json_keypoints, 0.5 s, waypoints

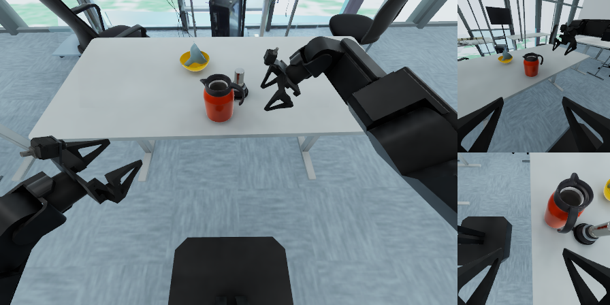R 650 -104 194, -1 63 -78, 100 0 -1, 100. L 410 254 245, 82 -51 -27, -52 -85 0, 99. Base. Camera 221 24 576, 50 -2 -86, -1 -100 1
{"right": {"points": [650.6, -179.1, 287.8, 589.9, -104.0, 194.9, 709.5, -103.8, 193.8]}, "left": {"points": [311.2, 314.3, 277.6, 378.4, 202.9, 245.5, 441.0, 304.5, 245.4]}, "base": [0.0, 0.0, 0.000]}

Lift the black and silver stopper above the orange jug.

{"right": {"points": [650.6, -179.1, 287.6, 589.9, -104.0, 194.7, 709.2, -103.6, 193.7]}, "left": {"points": [311.2, 314.1, 277.5, 378.5, 202.8, 245.4, 441.0, 304.5, 245.3]}, "base": [25.3, 1.8, 0.000]}
